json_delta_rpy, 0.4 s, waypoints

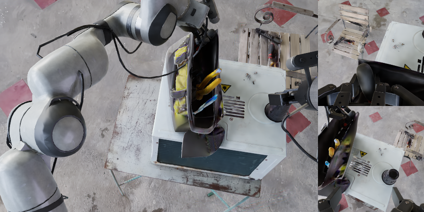R 403 -278 615, 44 12 -89, 23 -97 -2, 88. L 692 -105 466, 12 -54 -84, -98 -18 -3, 33. Camera 4 59 1438, 41 0 -91, -1 -100 0

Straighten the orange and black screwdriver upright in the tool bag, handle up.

{"right": {"position": {"x": 0.0, "y": 0.1, "z": 0.3}, "rotation": {"roll": -0.2, "pitch": -0.3, "yaw": 0.1}}, "left": {"position": {"x": -4.6, "y": 1.7, "z": 9.2}, "rotation": {"roll": -4.2, "pitch": 0.3, "yaw": 0.0}, "grip": 0.00}}
